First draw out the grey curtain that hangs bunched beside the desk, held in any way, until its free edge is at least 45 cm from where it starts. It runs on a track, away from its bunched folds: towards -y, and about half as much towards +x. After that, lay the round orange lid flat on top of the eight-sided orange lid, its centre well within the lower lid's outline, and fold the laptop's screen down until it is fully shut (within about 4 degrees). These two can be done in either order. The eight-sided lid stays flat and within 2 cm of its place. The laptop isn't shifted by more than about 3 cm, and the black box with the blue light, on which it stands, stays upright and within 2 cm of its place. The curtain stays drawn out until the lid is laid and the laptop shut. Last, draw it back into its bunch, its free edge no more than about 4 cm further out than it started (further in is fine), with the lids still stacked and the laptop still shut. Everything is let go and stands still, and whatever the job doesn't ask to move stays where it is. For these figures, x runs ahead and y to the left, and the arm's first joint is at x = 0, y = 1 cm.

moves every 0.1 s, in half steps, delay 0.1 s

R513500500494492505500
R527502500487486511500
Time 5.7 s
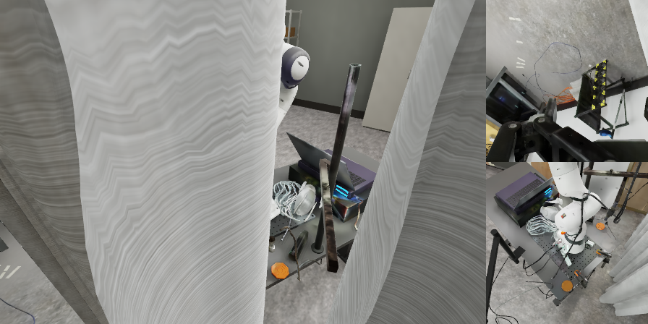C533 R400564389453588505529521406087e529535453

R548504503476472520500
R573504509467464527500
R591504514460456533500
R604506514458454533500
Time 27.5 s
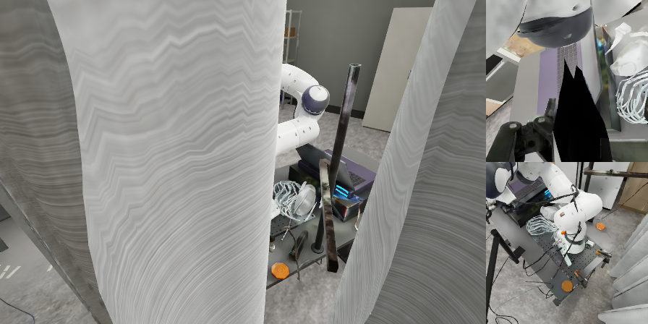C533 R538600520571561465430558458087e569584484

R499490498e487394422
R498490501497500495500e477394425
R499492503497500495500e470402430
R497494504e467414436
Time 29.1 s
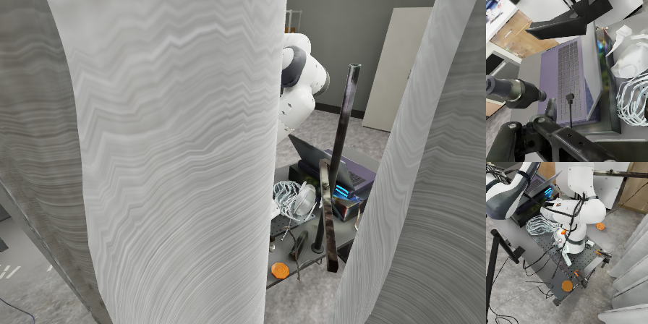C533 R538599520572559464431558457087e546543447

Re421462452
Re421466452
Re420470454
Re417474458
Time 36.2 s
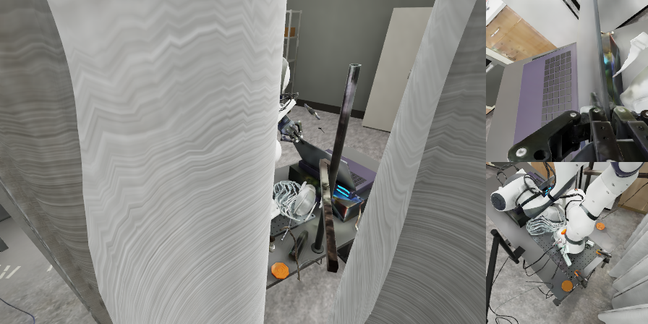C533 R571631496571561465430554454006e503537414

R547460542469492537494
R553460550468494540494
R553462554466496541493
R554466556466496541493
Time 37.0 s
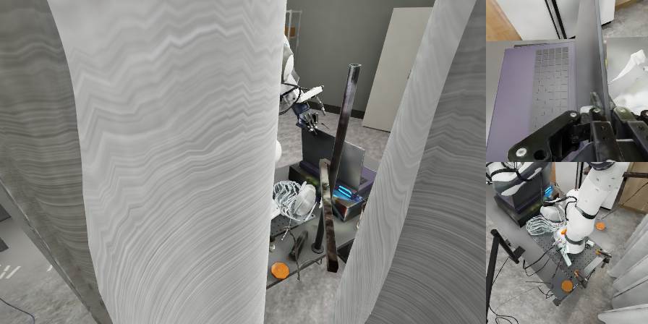C533 R587623504549573452419517444006e509532434

R556488560465494542493
R556492560465494543493
R556496560465494543493
R556502560465494543493
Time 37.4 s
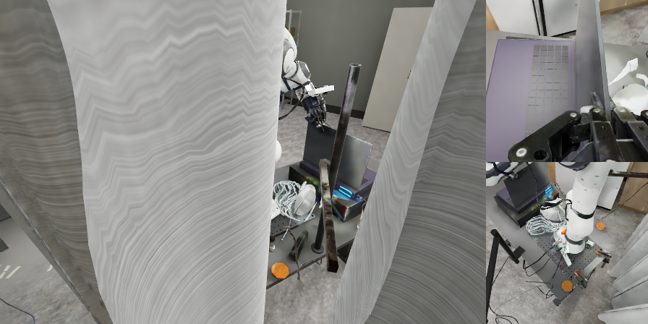C533 R596622510536574443418496443006e513532453

R554506561466494545493
R554510561466494545493
R551516560466494545493
R551520560467494547493
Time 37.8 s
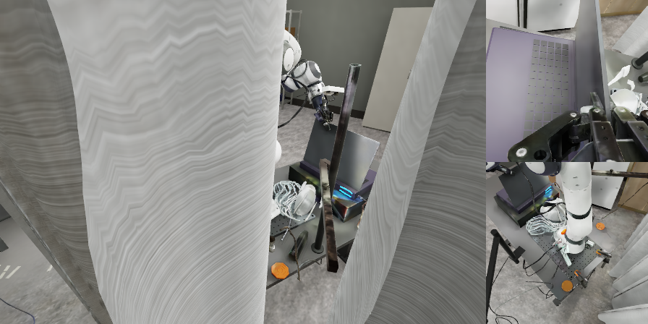C533 R605623515525572435421477444006e517536471

R548524559467494547493
R542526555470494543493
R536528551472492543493
R517520540478492533493
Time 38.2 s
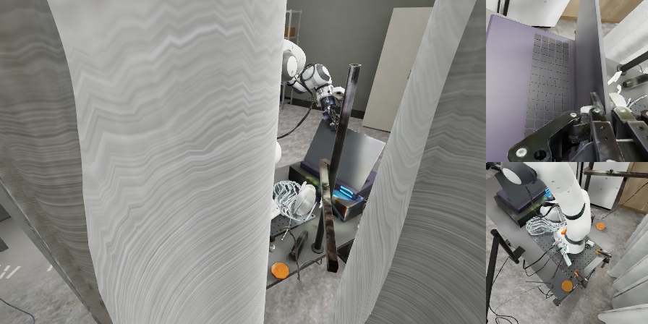C533 R615626521511566426427455449006e526549491

R502512532485492525493
R490506525491494518493
R483502519494494514493
R480500519494494512493
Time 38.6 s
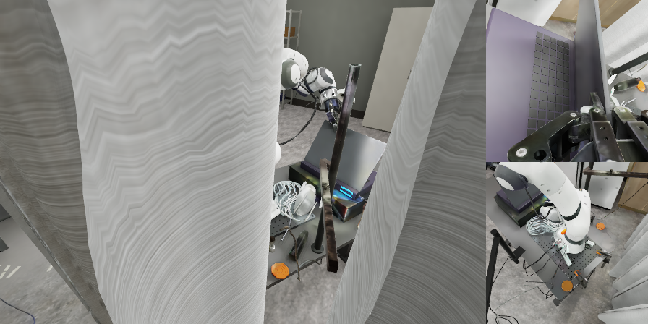C533 R618629524507562422431447452006e531557498

R479500517495492513493
R479498517496492511493
R479500517498494510493
R479500517498496505493
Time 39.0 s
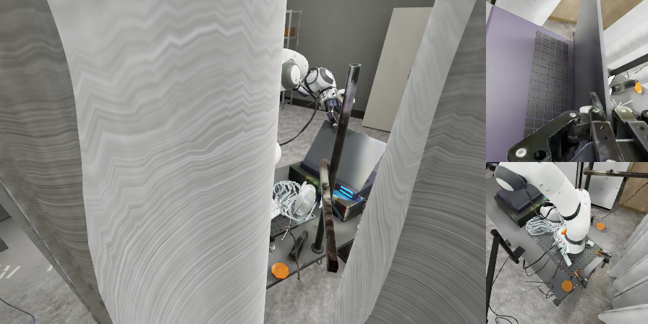C533 R618629524506562421433444451007e531558499

R481500511
R486498507
R490498503
R491498500
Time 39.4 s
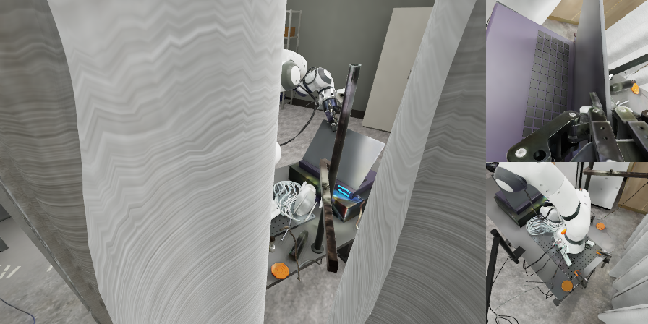C533 R617629526506561421435442450008e531559500

R493498499
R493498499
R495498498
R496498495
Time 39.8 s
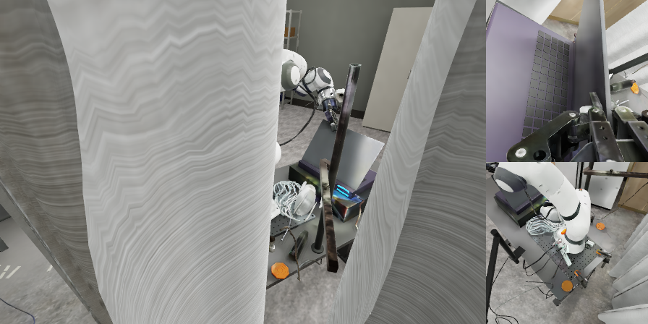C533 R616629527506561421435442450008e531559500

R497498495
R497498495
R497498495
R497498495
R497498495
R499498494
R499498494
R500498496500502500540
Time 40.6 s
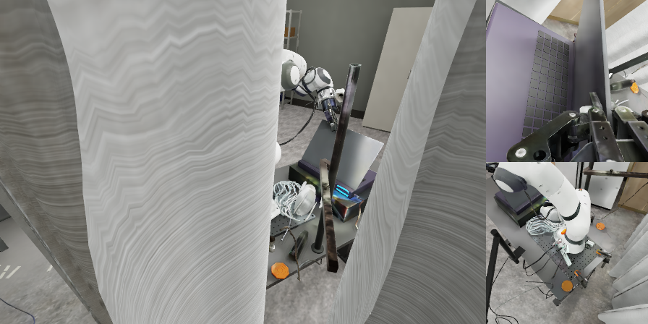C533 R616629527506561421435442450008e531559500

R500498496500502500540
R500498496500502500540
R506504499502500499535
R512512506504498498523
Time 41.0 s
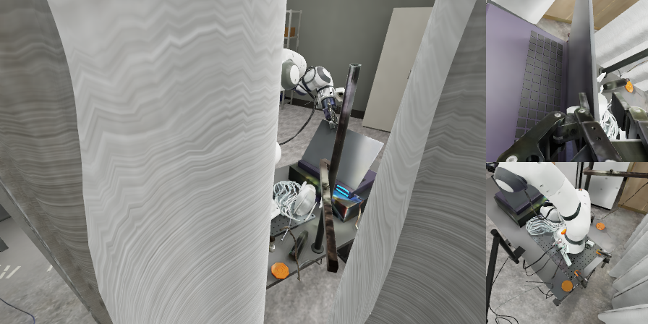C533 R614626525504560420435441452036e530558500

R514520506504496498510
R515522508
R513518509
R510512506
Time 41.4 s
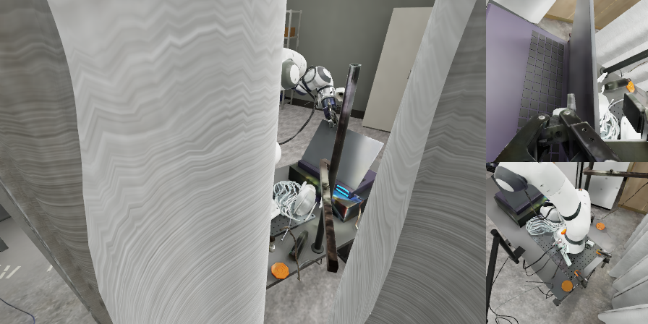C533 R615627525505561421435442451052e530558499

R507506505
R504504505
R504502503
R504502503
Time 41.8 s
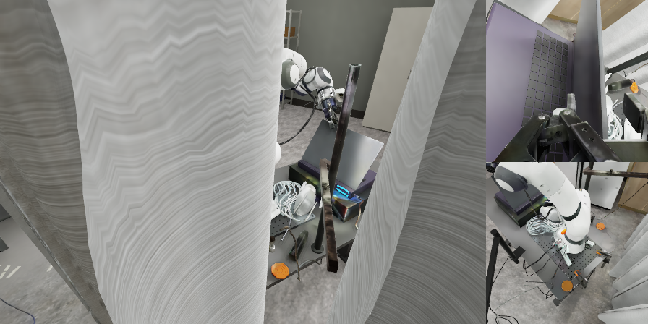C533 R615628526506562421435442450052e530558499

R518504509506504490512
R533506517514508482512
R550506525523512473528
R560506529529514468517
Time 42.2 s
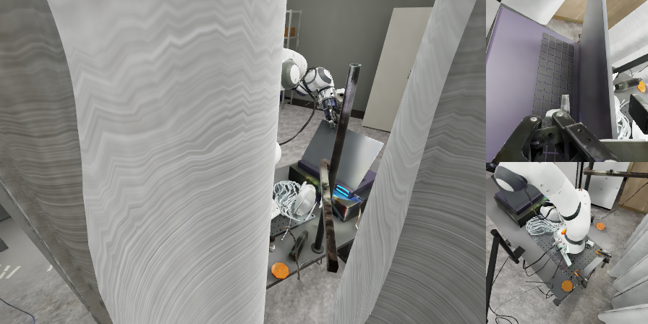C533 R617629527508563423433446449063e531558499

R563508534535516467523
R561510535541516469511
R556514537545514474507
R560522546550510474500
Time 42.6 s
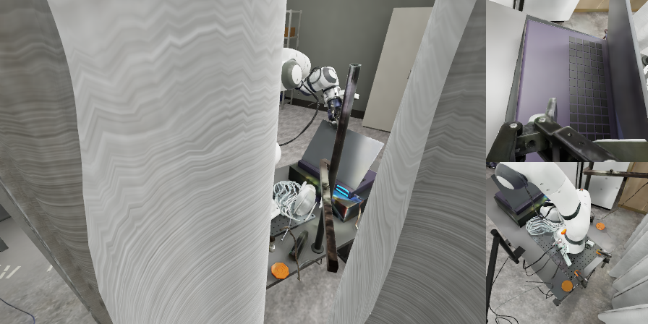C533 R628632531514573433422467448087e533557497

R561536548554506478500
R560548546556506482500
R557562544549504487500
R554574543544504490500
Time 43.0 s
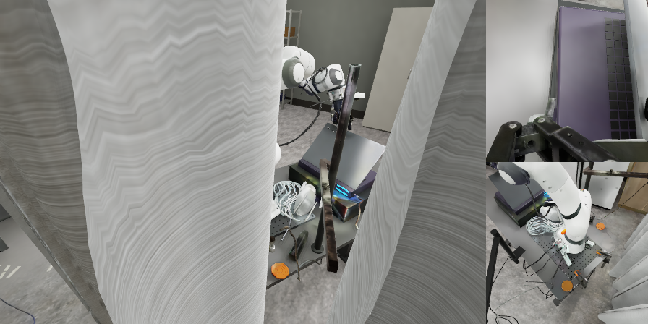C533 R637637537520585452417488445087e534555494

R548584539529502495500
R544594536518502496500
R538600533508502498500
R534608530
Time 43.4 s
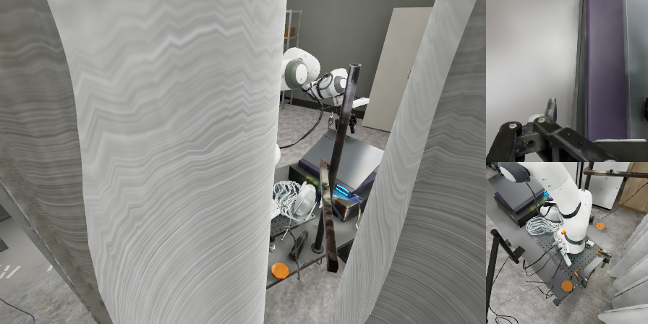C533 R643646542523591465417499444087e537556493

R529608528
R526604525e527568547
R519596522e521564543
R518588518
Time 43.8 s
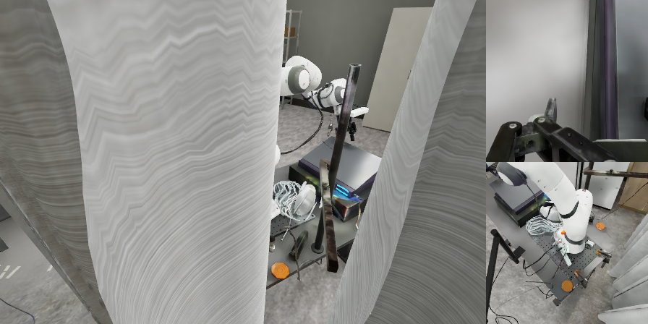C533 R647659544523591465417500444087e541562497

R512574516
R510562515
R506554513
R505548511
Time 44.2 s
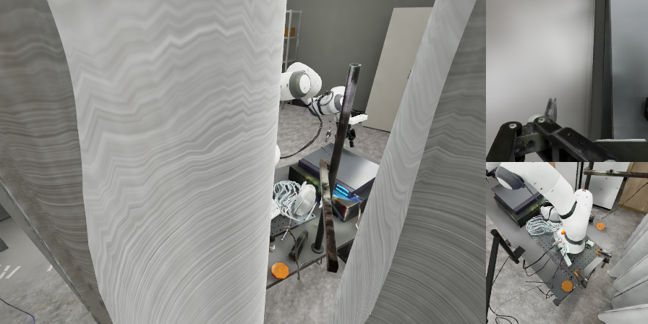C533 R648669545523591465417500444087e543567500

R505538511
R504528509
R504520509
R504518509
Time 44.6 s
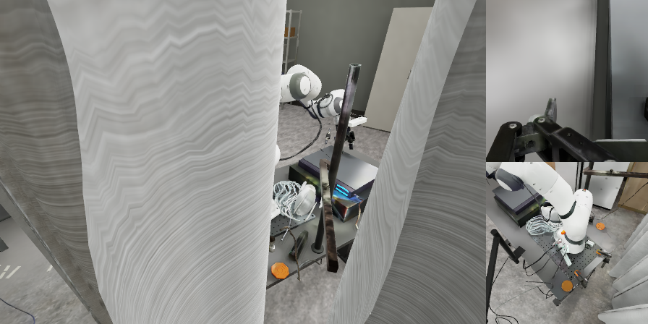C533 R649672545523591465417499444087e544569501

R503516510
R504516509
R503516510
R502512508
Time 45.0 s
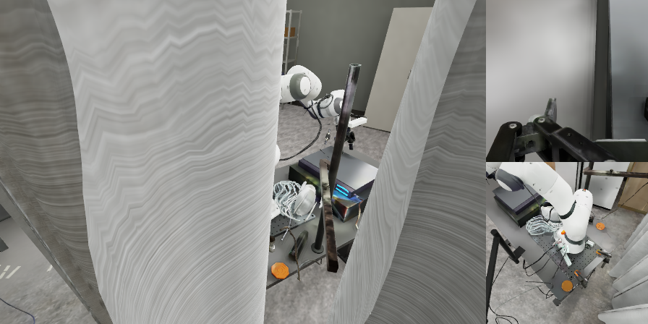C533 R649673546522591465417499445087e544570501

R501510506
R499510503
R499510503
R499510503
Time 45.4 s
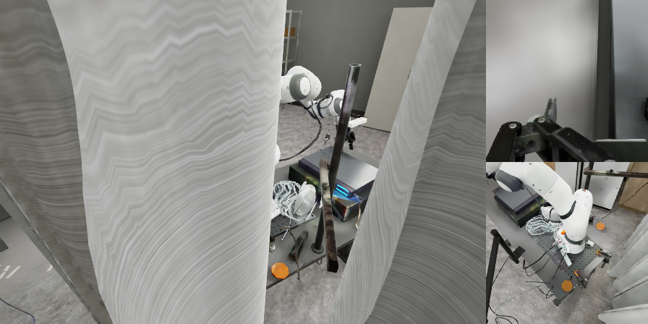C533 R649673546523591465417500445087e544570502

R499510503
R499510503
R498510501
R498510501
R498510501
R498510501
R490488503
R482464504
R458434505
R436402502
R395378489501498502500
R355364470500496504500
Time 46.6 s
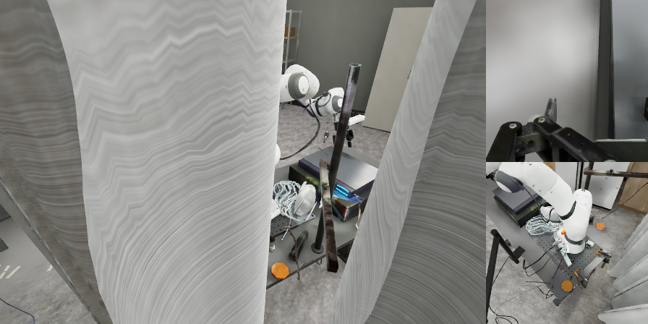C533 R647669550524591467417502444087e541568502

R320364454499494507500
R298370440499492507500
R291378435499490507500
R289386431499490507500
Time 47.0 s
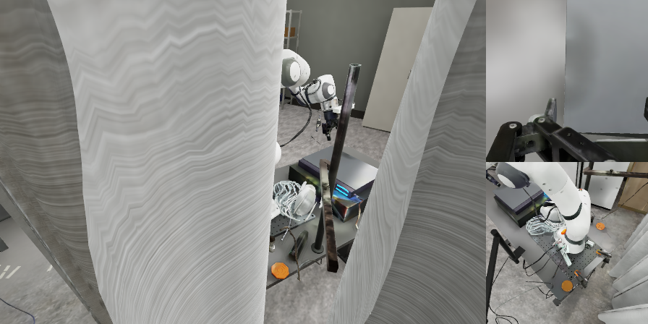C533 R630654552524592468418502443087e530555496

R292390434499488507500
R299392437499488507500
R302394445500486504500
R307396449499486503500
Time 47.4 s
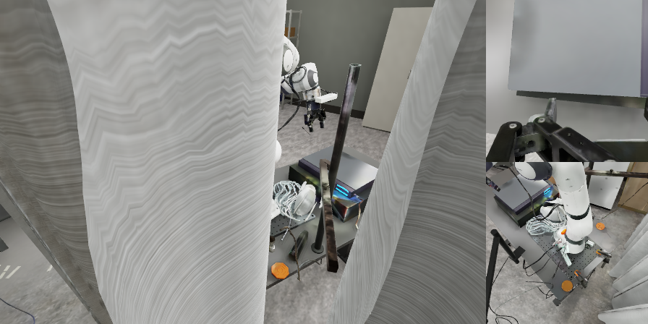C533 R598639549522593470420500440087e517538477

R311396454501486502500
R315398458500486500500
R322398462502486499500
R326400466501484497500
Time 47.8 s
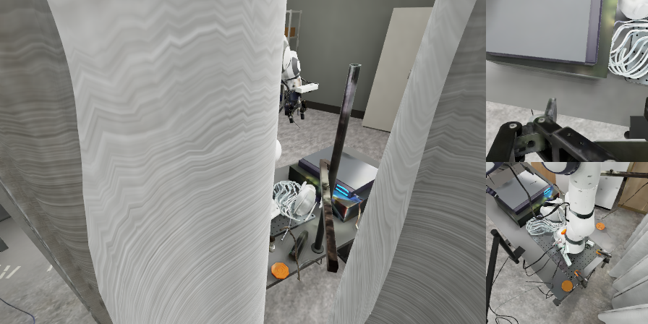C533 R570626549520594473423498437087e511532460

R329402467501484497500
R327406468502486499500
R324414463501488502500
R324420458501488502500
